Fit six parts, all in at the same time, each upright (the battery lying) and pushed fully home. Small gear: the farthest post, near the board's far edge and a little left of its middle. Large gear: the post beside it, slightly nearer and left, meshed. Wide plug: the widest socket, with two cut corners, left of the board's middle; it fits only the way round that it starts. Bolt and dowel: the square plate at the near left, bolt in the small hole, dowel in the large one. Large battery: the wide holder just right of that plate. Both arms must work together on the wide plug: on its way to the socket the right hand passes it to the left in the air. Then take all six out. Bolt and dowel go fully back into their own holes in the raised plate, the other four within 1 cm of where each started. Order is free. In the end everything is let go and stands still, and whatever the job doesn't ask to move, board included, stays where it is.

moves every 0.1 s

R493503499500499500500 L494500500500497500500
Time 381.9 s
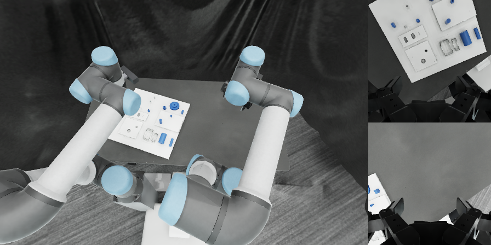C562 R556689375502600502575500433085 L431693376498600499573501431085

R486506498500498500500 L488501500500494500500
R465515496500495500500 L471502501500484500500
R447523493499492500500 L456504501500476500500
R426531491499489501500 L438505501500467500500
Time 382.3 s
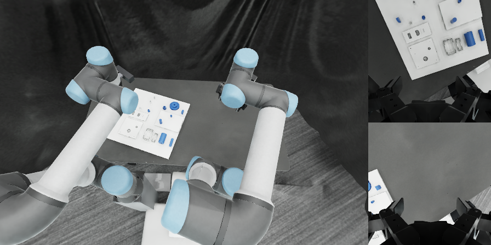C562 R550691374502600503577500436085 L425693376498600499579501439085

R412537488499487501500 L425507501500460499500
R402541487499486501500 L416508501500455499500
R397544485499485501500 L411509501500453499500
R394546485499485501500 L409509501500451500500
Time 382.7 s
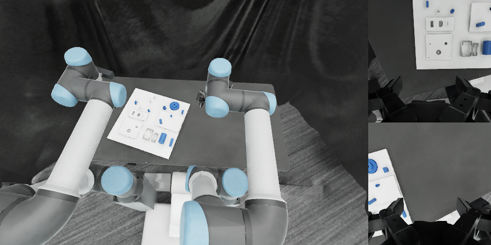C562 R531699372501600502583501444085 L409694376499600499594500466085

R392547484498485501500 L408509501500451500500
R392547484498485500500 L410508501501452500500
R391547484498484500500 L411508500501453500500
R393547484498484500500 L421507500501458500500
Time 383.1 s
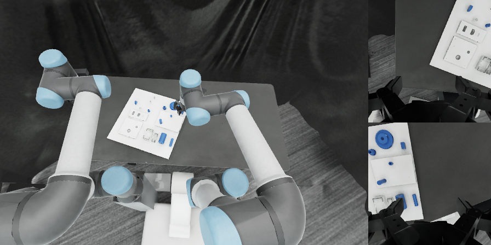C562 R502711367500600502590500456085 L385696376500600500600500510085

R395546484498485500500 L430506500501462500500
R407542485499486500500 L446505500500471500500
R417537486499488500500 L459504500500478500500
R436528489499491500500 L474503500500486500500
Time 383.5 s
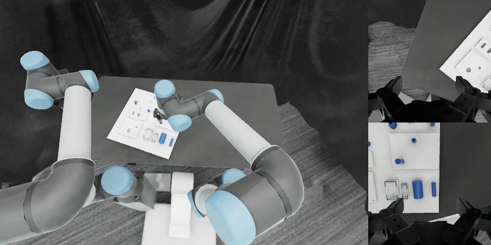C562 R481719364500600501594500466085 L372697375500600500594500534085

R452522492499493500500 L484502500500492500500
R469514494499496500500 L491501499500496500500
R482509496 L496501499
R490505498 L498501499
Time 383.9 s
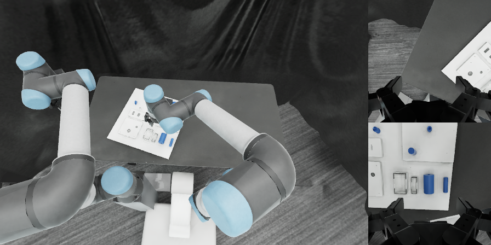C562 R470724362500600500596500471085 L368698375500600500592500540085

R495503498
R497502499
R498501499
hold
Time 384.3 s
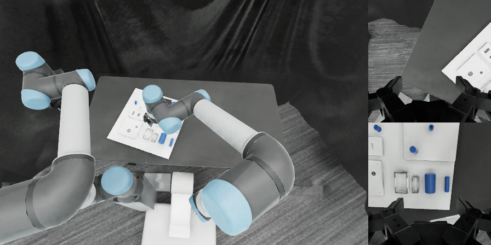C562 R469725361500600500596500472085 L368698375500600500591500540085

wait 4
R501508500
R501516500
R502536500
R502555499
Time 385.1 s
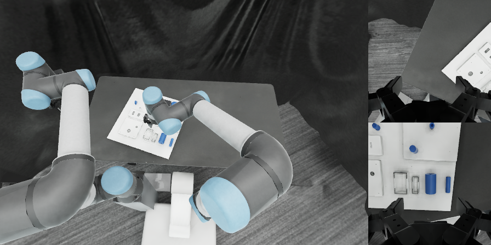C562 R469728361500600500596500472085 L368698375500600500591500541085

R503565499
R503570499
R503559499
R503548499
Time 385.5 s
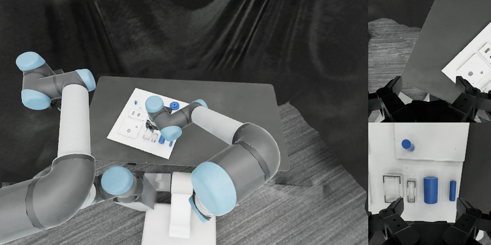C562 R469743361500600500596500472085 L368698375500600500591500541085

R502532499
R502520499
R502511499
R502506499
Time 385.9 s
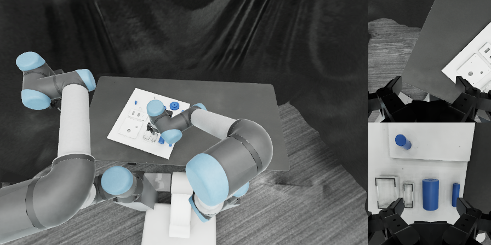C562 R470749361500600500596500472085 L368698375500600500591500541085

R502503499
R502502500
hold
hold
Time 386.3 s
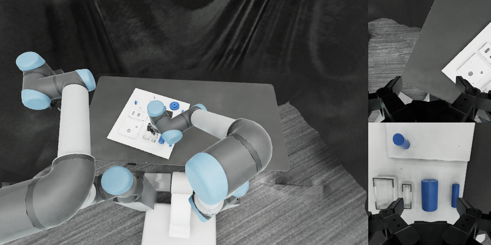C562 R470750361500600500596500472085 L368698375500600500591500541085

hold
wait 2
R499505500500500500460
R499511501500500500460
R499516501500500500460
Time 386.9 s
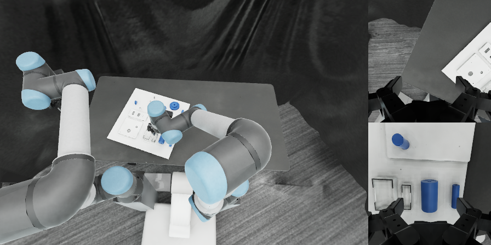C562 R470751361500600500596500472080 L368698375500600500591500541085

R499519501
R499515500500500500467
R500511500500500500483
R500506500
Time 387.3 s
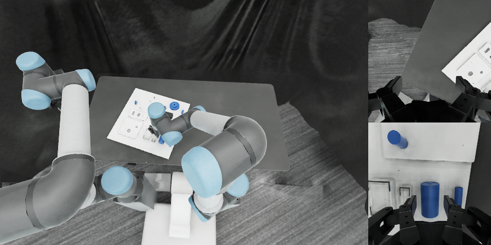C562 R470755361500600500596500472045 L368698375500600500591500540085

R500503500
R500502500500500500460
R500501500500500500460
R500501500500500500460
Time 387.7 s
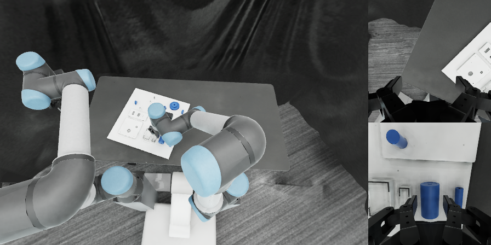C562 R470755361500600500596500472038 L368698375500600500591500540085

hold
R500500500500500500466
R500498499500500500470
R500498499500500500470
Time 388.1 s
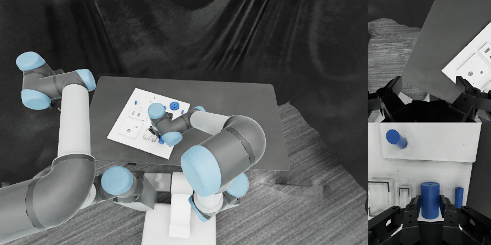C562 R470755361500600500596500472030 L368698375500600500591500540085

R500498499500500500470
R500498499
R500498499
R500498500
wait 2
R499492501
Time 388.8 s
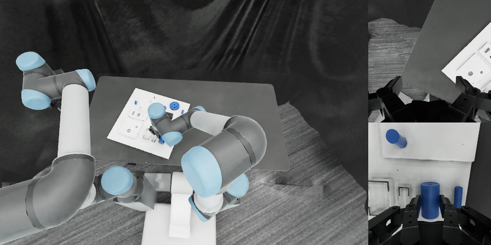C562 R470755361500600500596500472030 L368698375500600500591500540085

R498486502
R495473503
R493462504
R481461508501501500490
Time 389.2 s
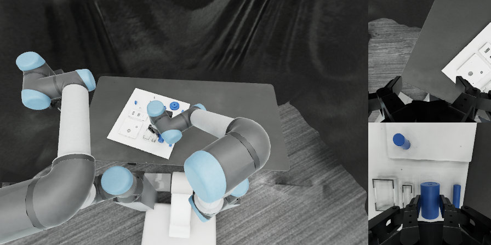C562 R469750362500600499596499472030 L368698375500600500591500540085

R469464511501502500490
R454476516501503500490
R442487520500504500490
R444503519500504500490
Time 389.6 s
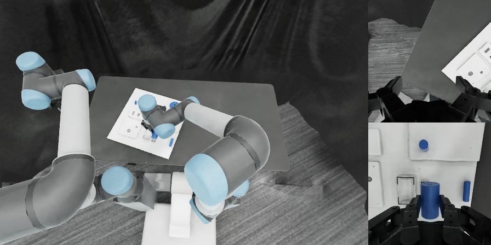C562 R460743364500600500595500470030 L368698375500600500591500540085

R449516517500503500490
R464521512
R477523508
R487518505
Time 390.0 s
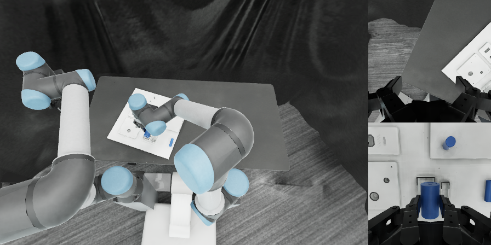C562 R450746367500600500595500468030 L368698375500600500591500540085

R493512503
R496508502
R497505502
R498503502
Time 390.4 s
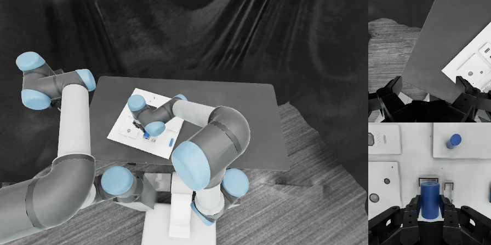C562 R449748367500600500595500467030 L368698375500600500591500540085

R498502502
R499502501
hold
hold
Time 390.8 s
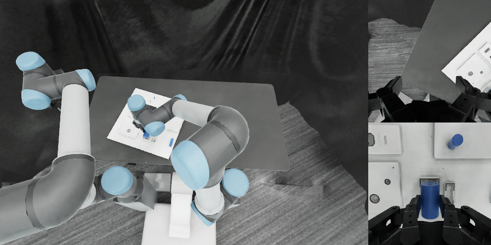C562 R449749368500600500595500467030 L368698375500600500591500540085

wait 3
R501502500
R501505501
R501507501
R501508500
R501508501
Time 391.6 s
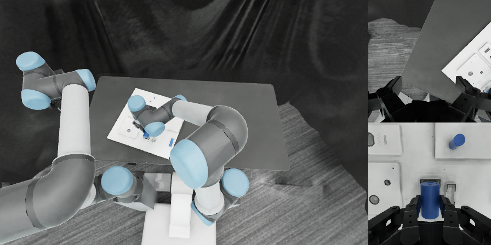C562 R449750368500600500595500468030 L368698375500600500591500540085

R502507501
R502507501
R502507501
R502508501
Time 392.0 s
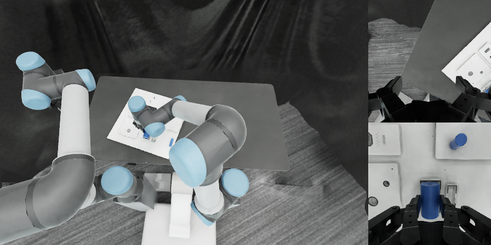C562 R449752368500600500595500468030 L368698375500600500591500540085

R502509500
R502509500
R502509500
R502508500
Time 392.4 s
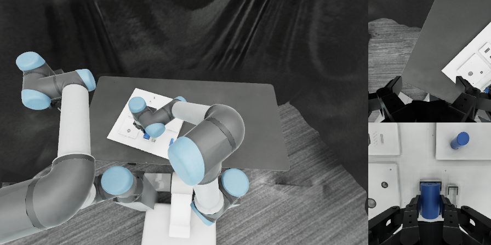C562 R449753368500600500595500468030 L368698375500600500591500540085

R502508500
R502506499
R501504499
R501503499
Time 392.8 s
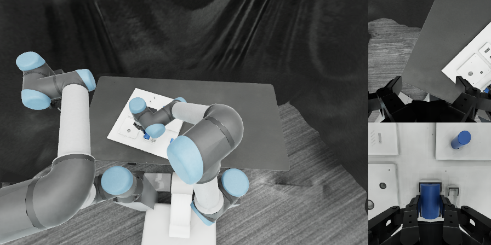C562 R449755368500600500595500467030 L368698375500600500591500540085

R501502500
R501501500
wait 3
R501501500500500500514
R501500500500500500513
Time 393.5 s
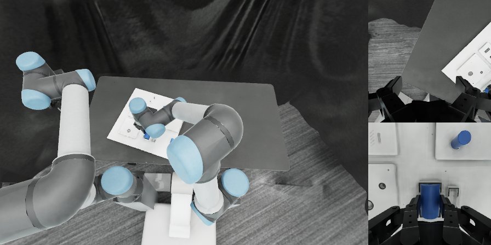C562 R449755368500600500595500468030 L368698375500600500591500540085

R501500500500500500513
R500500500500500500513
R499496500500500500512
R498492501
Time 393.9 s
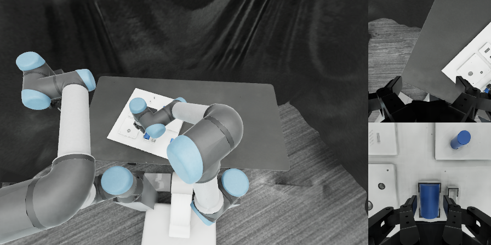C562 R449755368500600500595500468043 L368698375500600500591500540085

R497481502
R496471503
R498461504500497500500
R500455505501495500500
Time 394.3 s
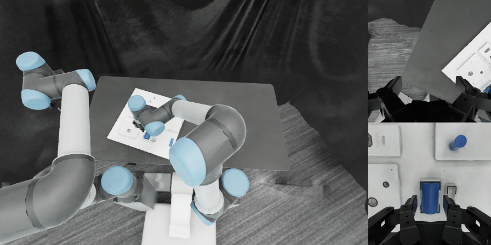C562 R449750369501600500595499468043 L368698375500600500591500540085

R507460509501482501487
R513467514501470501487
R521477519500455501487
R527486523500444501490
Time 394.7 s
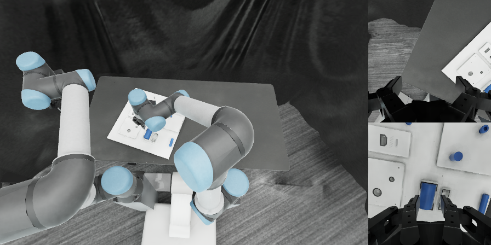C562 R451743371500600500599500484035 L368698375500600500591500540085

R531491526500437500495
R533495528500433500500
R535497528501431500500
R536498528501430500500
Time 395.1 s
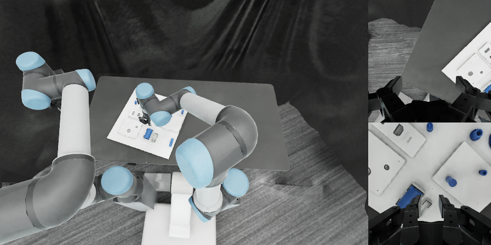C562 R459742378500600500591500542030 L368698375500600500591500540085

R536498528501429500500
R536498529500429500500
R536498529500429500500
R536498529500429500500
